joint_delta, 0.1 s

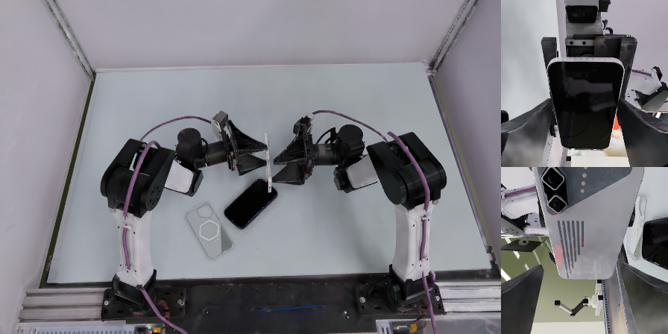R joints 18 122 48 75 -73 92, 301 -26 134, -3 100 0, -1 0 -100, 88. L joints -20 121 47 71 55 -89, 348 16 129, 28 -96 -2, 3 -1 100, 71. Camera -158 31 972, 48 1 -87, -1 -100 -2

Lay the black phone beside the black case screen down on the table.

R502502501497501496501 L500500500500500500486
